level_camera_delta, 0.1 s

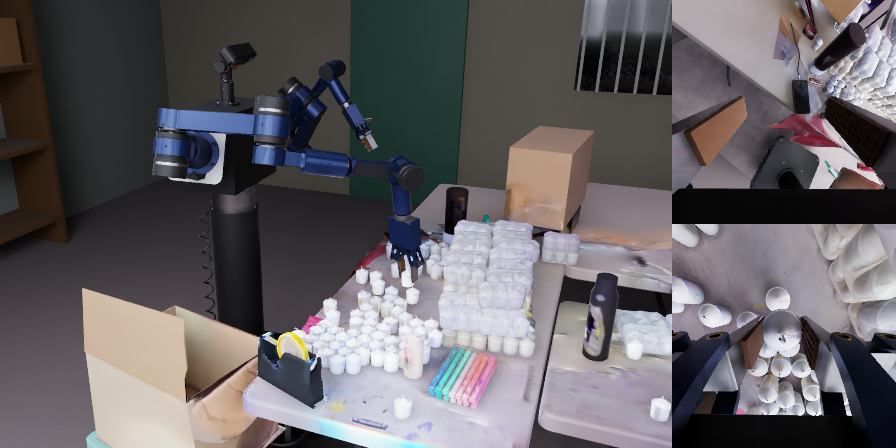R 203 745 1627, 13 98 13, 70 0 -71, 34. L 137 549 2318, 52 83 -19, 16 -31 -94, 75. Camera 847, 0 34 94, 100 0 0

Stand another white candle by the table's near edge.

R500500500500500500491
